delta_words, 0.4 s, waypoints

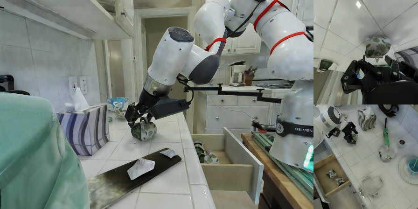R -71 189 550, -39 81 44, -75 0 -67, 75. Camera 450, -1 21 98, 100 2 0

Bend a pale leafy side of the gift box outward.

R left 1 up 1 away 3 tipnear 5 tipright 5 close 29
